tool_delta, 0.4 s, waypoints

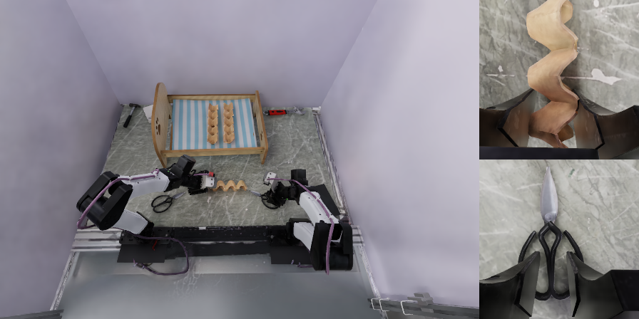R 198 954 367, -64 72 28, 42 1 91, 32. L -102 951 411, 68 72 15, 2 18 -98, 43. Camera 974, 5 86 51, 100 -6 0

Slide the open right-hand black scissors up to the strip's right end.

R498499501500500500540 L500500500500500500497
